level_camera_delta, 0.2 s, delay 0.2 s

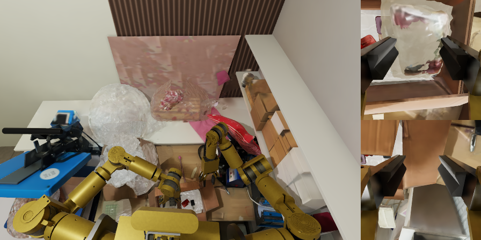R 173 1105 426, 5 98 -22, 97 1 26, 44. L -57 1180 326, -11 99 -8, -98 -12 -15, 52. Camera 1292, 1 77 63, 100 -1 0

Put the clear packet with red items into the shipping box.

R500500500500500500501 L500547506509500497459
